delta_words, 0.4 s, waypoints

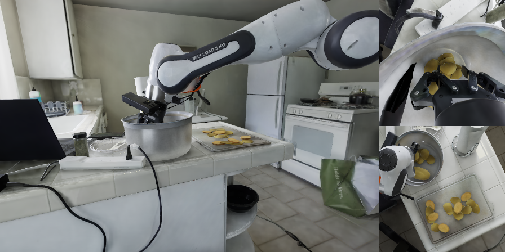R -154 206 680, -27 96 11, -76 -28 59, 69. Camera 243, -1 21 98, 100 3 0

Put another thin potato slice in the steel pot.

R right 60 up 127 away 48 tipaway 1 ccw 11 tipright 3 open 1
